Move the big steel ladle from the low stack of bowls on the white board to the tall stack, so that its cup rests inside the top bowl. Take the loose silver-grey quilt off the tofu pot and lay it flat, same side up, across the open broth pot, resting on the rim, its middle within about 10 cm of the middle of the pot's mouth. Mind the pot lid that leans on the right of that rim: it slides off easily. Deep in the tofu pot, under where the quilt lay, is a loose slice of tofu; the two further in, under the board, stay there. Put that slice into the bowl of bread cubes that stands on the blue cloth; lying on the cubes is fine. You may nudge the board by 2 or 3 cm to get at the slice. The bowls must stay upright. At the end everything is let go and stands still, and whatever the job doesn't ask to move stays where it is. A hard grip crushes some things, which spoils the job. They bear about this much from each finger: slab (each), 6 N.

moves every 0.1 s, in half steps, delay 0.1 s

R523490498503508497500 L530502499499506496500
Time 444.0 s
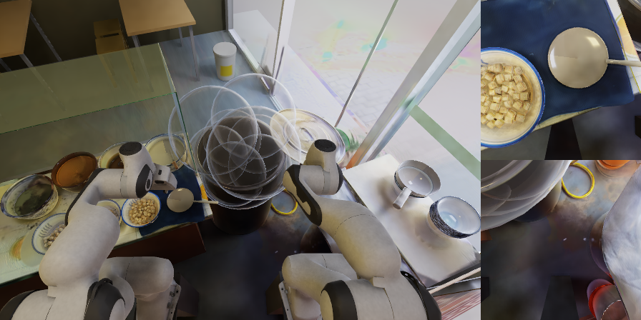C555 R569731371500600496600500501078e569642259 L414731368500600498600500500078e416643255

R544482498507518491500 L561504498499512492500
R565472497510526488500 L588506497498516488500
R558476495510520488500 L578506496498514488500
R563472491512522487500 L580508496496516489500
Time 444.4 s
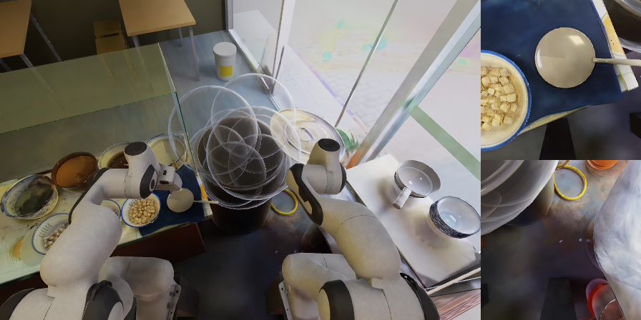C555 R575729372502600498600498492078e567643258 L423731368502600498600497494078e415643255

R564470489513524484500 L584510496495516487500
R572468488514528482500 L595512496494518485500
R558474489511522485500 L575512500495514487500
R560474488511522485500 L577514501495516487500
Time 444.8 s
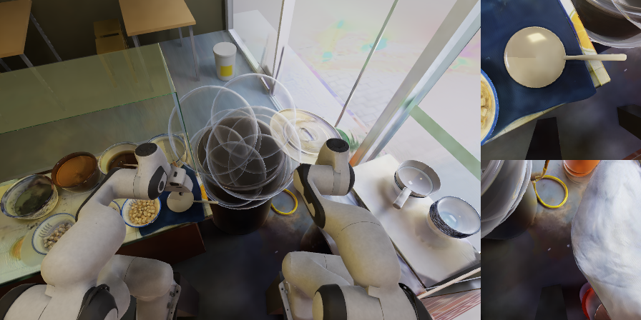C555 R584725372508600502598493480078e564644255 L435731366507600497599492487078e412643255

R564474489513524484500 L583514505495516487500
R572472488514528482500 L596516506494520485500
R556478490511520485500 L577514507496516489500
R557476487511522485500 L580516508496518489500
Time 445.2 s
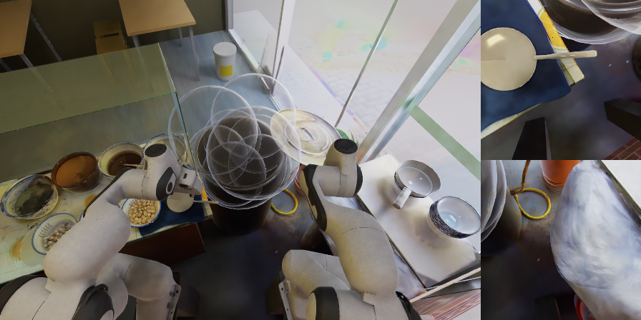C555 R592722371514599506594489469078e561646253 L446732365512599495597487480078e411642258

R562472487513524484500 L585516509495518487500
R570468488514528482500 L598516506494520485500
R556474490511522485500 L577516507493516488500
R558474489511522485500 L581518506493516488500
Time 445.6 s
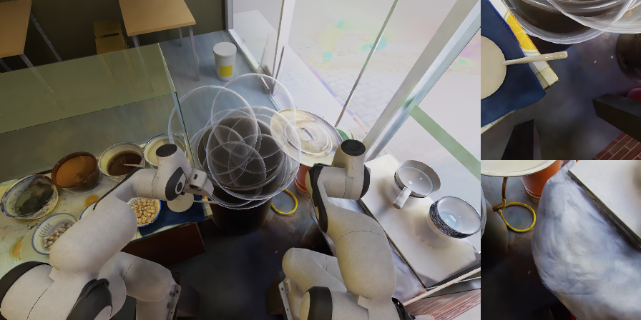C555 R600719371519598509590486459078e558646252 L456733365516598493595482474078e410640262

R562472489511524483500 L586520506495518487500
R570468488512528481500 L598520506494520485500
R556476490509522484500 L579518504496516489500
R558474489509522484500 L581520504495516487500
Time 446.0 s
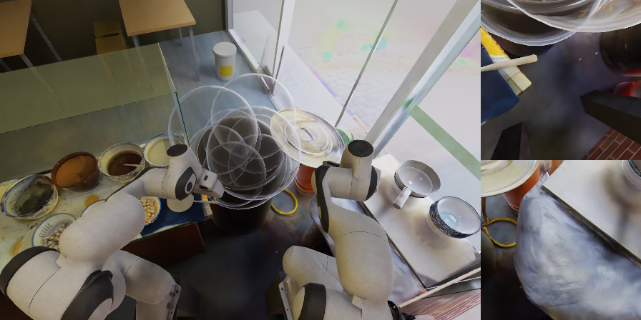C555 R610715370526596511583483447078e554647253 L469734364521597490591477466078e411638268

R560472490511524483500 L587522504495518487500
R569468491513528482500 L597524502494520485500
R555476492510522486500 L576522503496516489500
R557476491507522485500 L580526502496512489500
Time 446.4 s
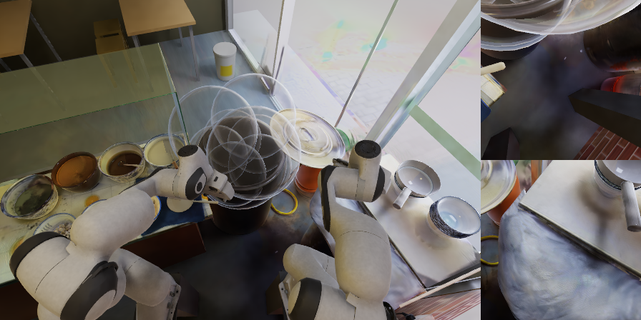C555 R618711369533593513576482437078e551647254 L480735363526596487587471460078e413637274

R562474494509524484500 L586528502496508489500
R571472495510528481500 L597530497495508487500
R555480498507522485500 L577526499496506491500
R558482500505522485500 L579530500496500491500
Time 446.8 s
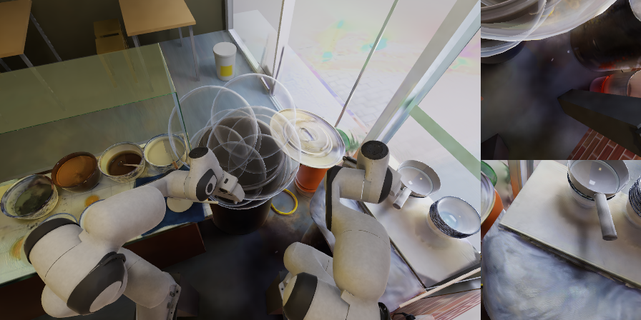C555 R627706368540590514567482428078e548647256 L491737362529594485584467457078e416637280

R563480502507524485500 L584532500496494491500
R574478504509528484500 L595534496496488491500
R562486506504522488500 L578528496496490495500
R565486508504524488500 L581532493496486495500
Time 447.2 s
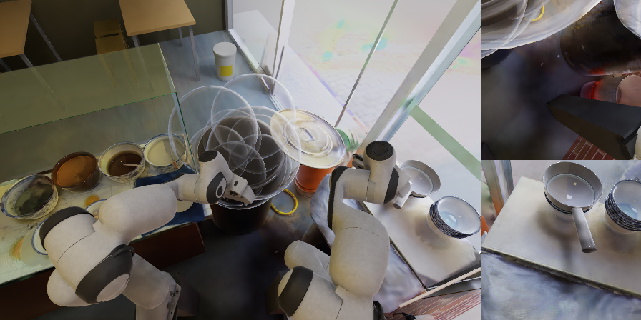C555 R633703366546587514558482421078e546646258 L500740362533593486584464459078e420636285

R570484510506526487500 L587534493495484493500
R578480509507528485500 L597536491495482493500
R563488508504522488500 L576532493494486496500
R567486507504522488500 L579536494493484494500
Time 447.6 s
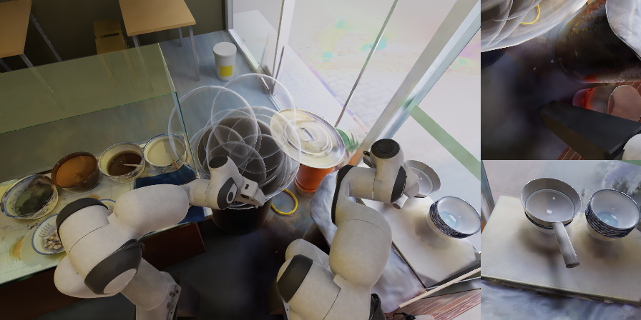C555 R642699366553584512547483414078e545644263 L511743360536592488585462464078e425637290

R569484508506524487500 L583538494495482493500
R579478506510528486500 L595542492495480493500
R563486508507522489500 L576536493496486495500
R545496511502514493500 L581538489493486494500
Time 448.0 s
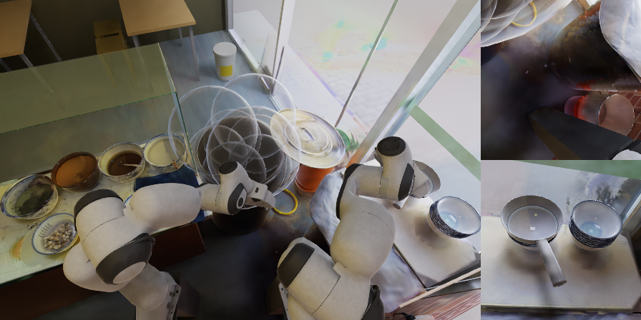C555 R650695365558581510536485408078e545643268 L522747358539591490586460470078e430638295

R526504512499506496500 L584540492493484494500
R516506513 L595542490495480493500
R512506510 L578536492495484493500
R512504508 L581540489495484493500
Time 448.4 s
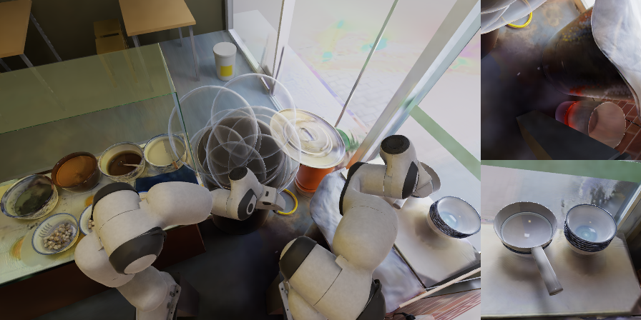C555 R653695366560580508533485407078e547642271 L534751356543590492587457476078e437640302

R512504508 L584542490495484493500
R510504505 L594544488495480493500
R508502503 L576538491495484493500
R504502500 L582542490495484493500
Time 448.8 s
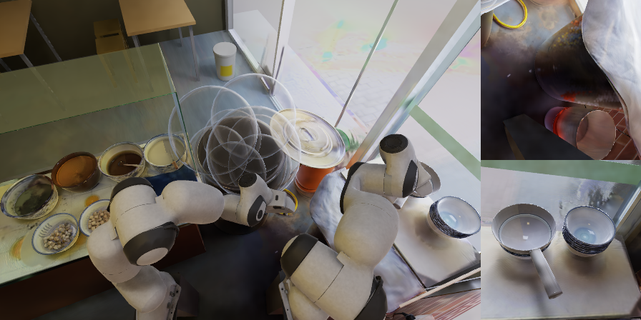C555 R655696367560579507532484407078e547641272 L544755354546589494587454482078e443644307

L584542492495484493500
L595544490495482493500
R497498499 L576538491496486495500
R497498497 L580542491496486495500
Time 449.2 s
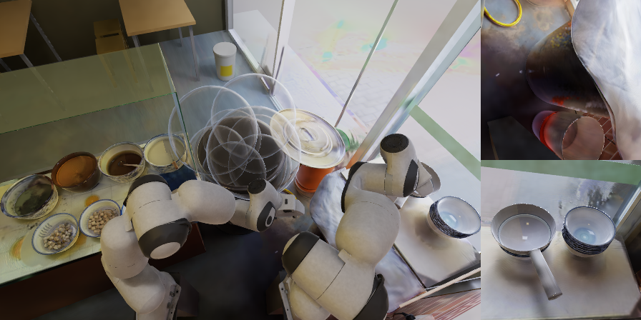C555 R655696367560579507532484407078e548641273 L555759351549587495586451489078e450648311

R497498497 L583544494499484496500
R497498497 L592546495499482496500
R497498497 L576540497501486497500
R497498497 L579544494500486496500
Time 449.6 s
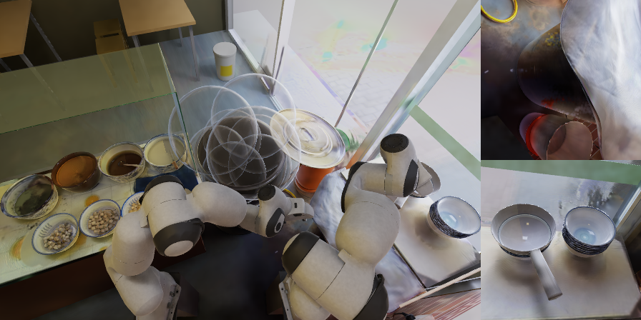C555 R655696367560579507532484407078e548641273 L566762349551586497586449495078e458653313

R497498497 L583546494500486496500
R497498497 L588546495500484496500
R497498497 L574540498500486496500
R497498497e500502494 L552532502501490497500e543540505
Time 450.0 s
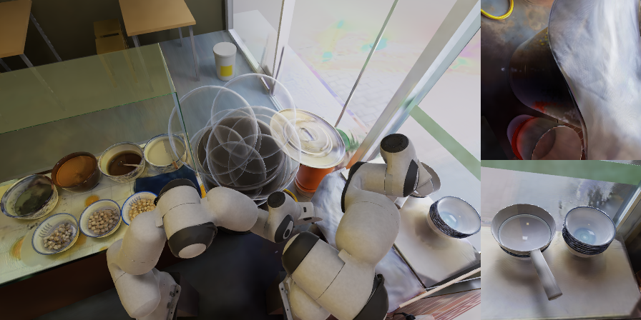C555 R655696367560579507532484407078e548641273 L574766347553585500585447501078e465658313

R497498497 L546530504501492497500
R497498497e500502494 L531522510502494499500e526528507
R497498497e500502494 L522518509e518522508
R497498497 L529520504502494499500
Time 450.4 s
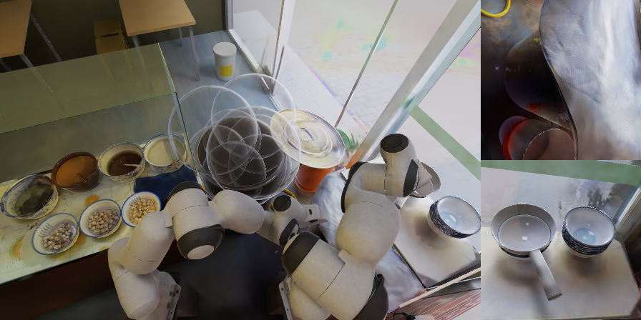C555 R655696367561579507532484407078e548641273 L580769347554584501584446503078e469662314

R497500497e500502494 L524518502502494499500e519522506
L532522501502492499500
Re500502496 L526522501502494499500e523526504
R497502499 L530524501501494497500
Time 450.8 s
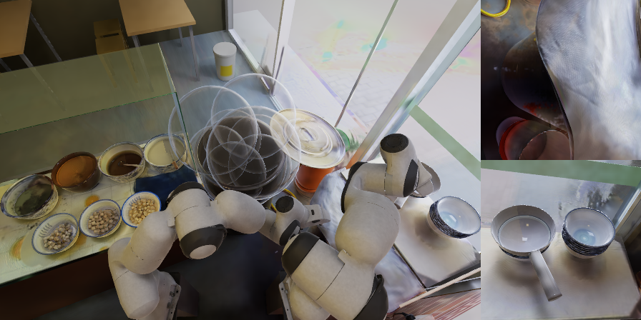C555 R655695367561579507532484407078e548641273 L583769346554584502584446505078e471664314

R497504499 L532524501503494497500
R497504499e499500498 L526522501501494497500e522526502
R497502497 L526522501
R499502496e499500498 L520518501e518522502
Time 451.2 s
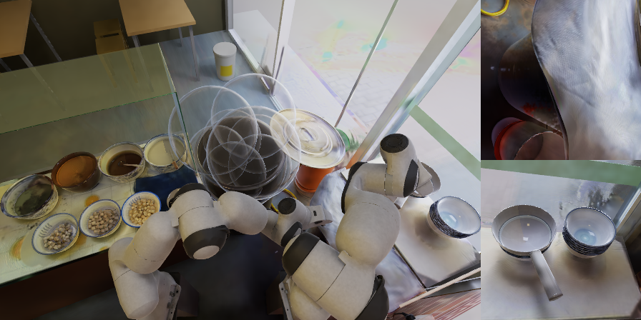C555 R655695367561579508532484407078e548641272 L585770346555583502583445507078e472666314

L522518502
L524518502504494499500
L526520501504494499500
Re500500500 L523520500e522524500
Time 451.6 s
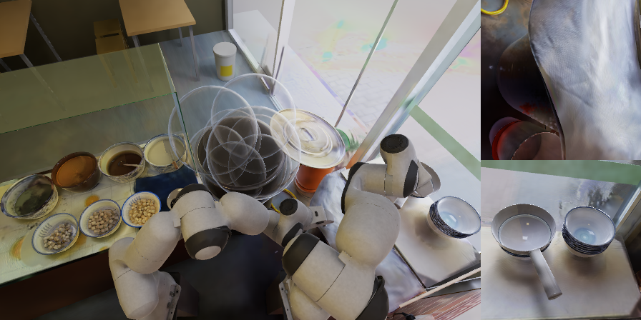C555 R655695366561579507532484407078e548641272 L587771346555583503583445507078e473667314

L523522500
L519520504
L515518507
L511516507
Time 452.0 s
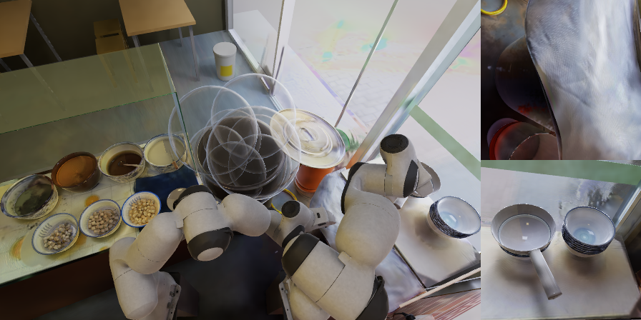C555 R655695366561579507532484407078e548641272 L589772345555583504583445508078e475668314

L510514505
L508514505
L508514505
L508512503
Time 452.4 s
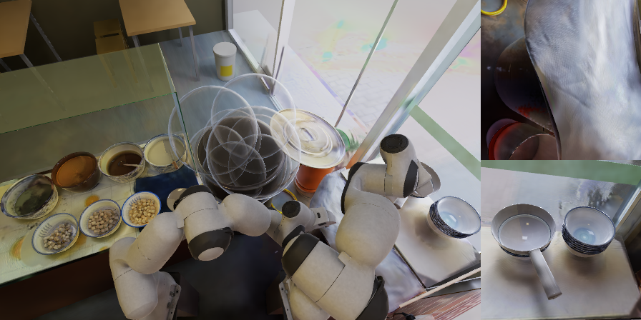C555 R655695366561579507532484407078e548641272 L589772345555583504583444508078e475669314

L507510502
L506506500
hold
hold
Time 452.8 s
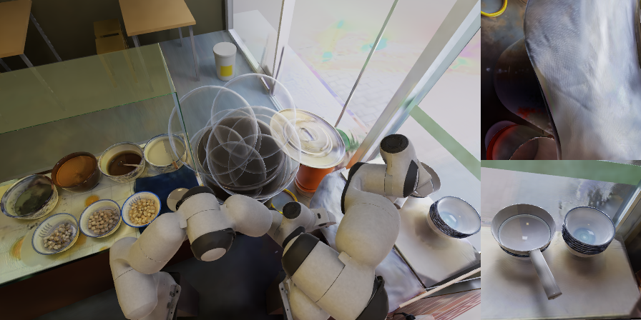C555 R655695366561579507532484407078e548641272 L590774346556583505583444508078e476670314

L498496501
L496496501
L496498500
L496498500
L496498500
L496498500
L496498500
L496498500
R521522509498496505500 L503508501
R539542517498492511500 L509518501499500498500
R550554524497488516500 L513524501
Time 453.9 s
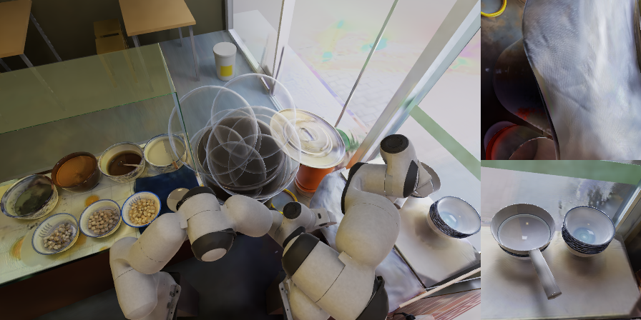C555 R655696366560580507532484407078e549640273 L591774346556583505582444508078e477671314

R567568537497484520500 L520532503
R575576546496482523500 L527538505500500496500
R575570551496482523500 L532538505
R579570558497484525500 L536540504500500494500
